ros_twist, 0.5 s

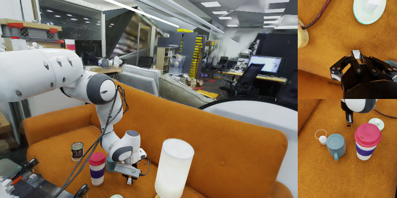R 540 -119 7, 0 0 -100, -15 99 0, 24. Camera -60 -426 791, 88 34 -34, 38 -92 8

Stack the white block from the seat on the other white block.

twist: {linear: {x: -0.115, y: 0.001, z: 0.096}, angular: {x: 0.00, y: 0.01, z: -0.15}}
gripper: {position: 0.000}
